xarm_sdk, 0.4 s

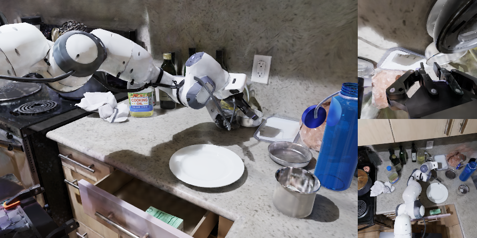R 902 -260 221, 63 -37 -68, 62 77 16, 30. Camera 14 -646 624, 69 59 -42, 65 -76 0
arm.set_servo_cartesian([901.9, -260.3, 220.9, 166.8, 45.7, 131.6])
arm.set_gripper_position(293)

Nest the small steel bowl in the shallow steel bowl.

arm.set_servo_cartesian([910.2, -262.2, 202.5, 166.4, 45.2, 131.2])
arm.set_gripper_position(289)
